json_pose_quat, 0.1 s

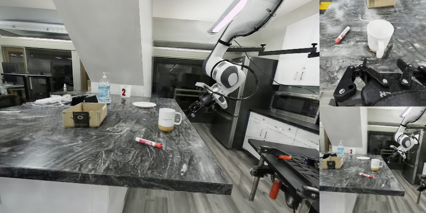R 511 -269 88, 71 14 -69, 20 -98 0, 84. Camera 503 422 273, 22 -95 -21, -97 -24 8
{"arm": {"position": [0.511, -0.269, 0.088], "rotation": [0.038, -0.916, -0.094, -0.389], "gripper": 0.084}}

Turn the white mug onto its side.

{"arm": {"position": [0.513, -0.268, 0.086], "rotation": [0.037, -0.916, -0.095, -0.389]}}
